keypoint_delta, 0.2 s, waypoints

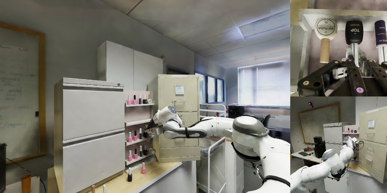R 0 281 1017, -53 56 64, -77 0 -63, 15. Camera 573, 0 -1 100, 100 1 0

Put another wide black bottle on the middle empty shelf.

R500505500488502489512502508
